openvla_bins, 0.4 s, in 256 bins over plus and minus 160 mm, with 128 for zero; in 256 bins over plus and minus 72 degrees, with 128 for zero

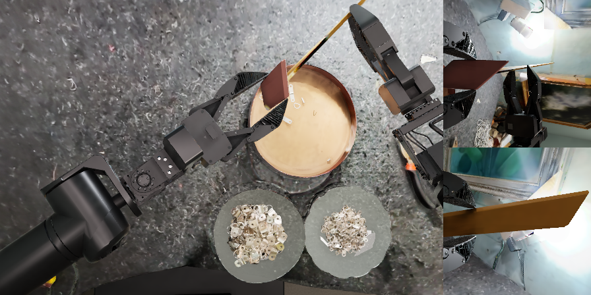R 204 -203 660, -50 -85 14, 24 2 97, 43. L 83 -93 690, 79 -58 20, 60 80 -3, 46. Camera 873, 8 -4 -100

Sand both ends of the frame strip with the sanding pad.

127 129 129 128 128 127 0 129 125 119 128 128 128 0
